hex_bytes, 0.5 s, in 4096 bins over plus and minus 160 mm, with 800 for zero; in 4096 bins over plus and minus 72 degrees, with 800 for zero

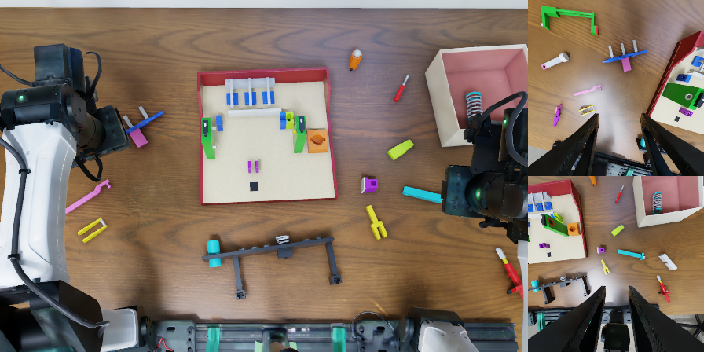R 294 632 196, 2 93 36, 100 0 -7, 31. L -274 708 300, -7 97 24, 93 -3 37, 53. Camera 900, 0 95 32, 100 0 0

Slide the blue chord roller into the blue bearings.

800800800800800800AC28EA8C0A728377CE768689
